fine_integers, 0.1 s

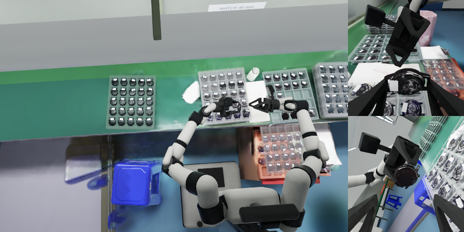R 465 -172 166, 2 100 1, 45 0 -89, 69. L 464 -84 166, -2 -99 -17, -100 2 0, 50. Camera 147 284 1391, 23 -2 -97, -8 -100 0
46478,-17185,16601,-15392,-3481,-3803,6946,46389,-8389,16640,13130,-13481,11108,5009

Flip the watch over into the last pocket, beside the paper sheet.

46550,-14102,16906,-15399,-3527,-3752,7026,46343,-10471,17004,12962,-13264,11266,3660
